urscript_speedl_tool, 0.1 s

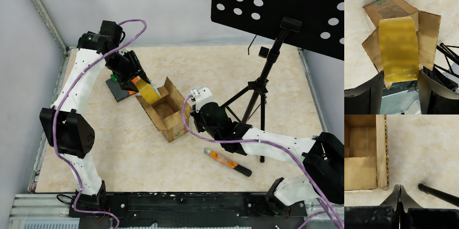R 59 832 456, -40 49 78, 88 -4 48, 0. L -132 730 529, 39 89 24, 81 -46 36, 46. Camera 950, -3 87 48, 100 3 0

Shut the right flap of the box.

speedl(in_tool([0.000, 0.000, 0.000, 0.01, -0.01, -0.02]), a=5) # right
rq_move(255) # right
speedl(in_tool([-0.002, 0.003, 0.001, 0.00, 0.00, 0.00]), a=5) # left
rq_move(255) # left
